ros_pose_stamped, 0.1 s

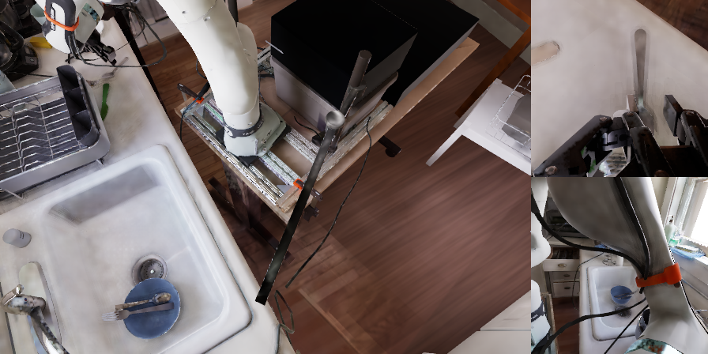R 151 -539 56, -18 -6 -98, -32 95 0, 30. Camera 358 475 918, -30 -31 -90, -72 70 0
pose: {position: {x: 0.1507, y: -0.5389, z: 0.0558}, orientation: {x: 0.161, y: -0.982, z: 0.017, w: 0.096}}
gripper: {position: 0.0302}

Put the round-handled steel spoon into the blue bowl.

pose: {position: {x: 0.1506, y: -0.5421, z: 0.0440}, orientation: {x: 0.158, y: -0.983, z: 0.016, w: 0.096}}
gripper: {position: 0.0301}
